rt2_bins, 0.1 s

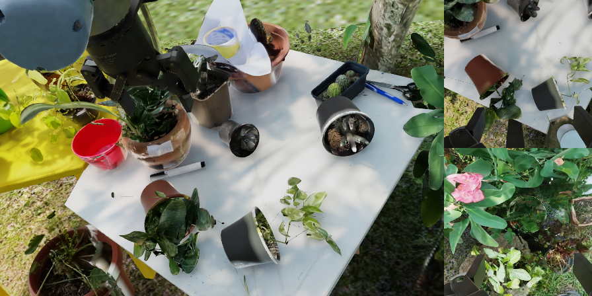R 374 -376 420, 46 -3 -89, -2 -100 3, 88. L 391 334 321, 15 -1 -99, 13 -99 3, 88. Camera 0 0 713, 59 39 -71, 32 -92 -24

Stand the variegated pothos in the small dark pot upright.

0 128 128 128 128 128 128 0 130 118 110 137 141 133 0
